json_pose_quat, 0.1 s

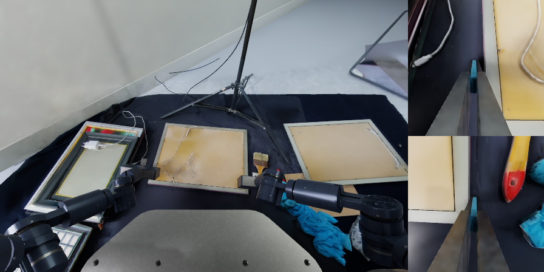R 508 -232 17, 24 4 -97, -8 -100 -6, 0. L 616 275 19, 59 -4 -81, -10 -99 -3, 0. Base. Camera 152 -1 921, 59 -1 -81, 0 -100 1
{"right": {"position": [0.508, -0.232, 0.017], "rotation": [0.024, -0.992, 0.044, -0.118], "gripper": 0.000}, "left": {"position": [0.616, 0.275, 0.019], "rotation": [0.004, 0.949, -0.054, 0.312], "gripper": 0.000}, "base": [0.000, 0.000, 0.000]}

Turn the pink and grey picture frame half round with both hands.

{"right": {"position": [0.512, -0.241, 0.015], "rotation": [0.016, -0.991, 0.051, -0.120]}, "left": {"position": [0.615, 0.276, 0.018], "rotation": [0.002, 0.949, -0.054, 0.311]}}
